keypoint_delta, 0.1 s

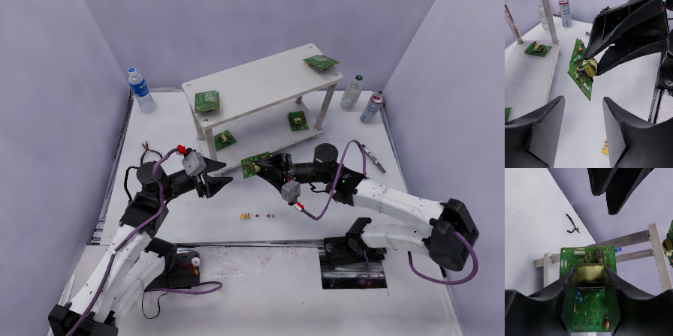R 31 685 398, -99 11 -3, -11 -89 44, 28. L -64 656 372, 90 1 44, 44 4 -90, 40. Camera 941, 1 86 51, 100 -1 0

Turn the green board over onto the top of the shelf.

R501486487492460520504480482 L516488508504495491502501500
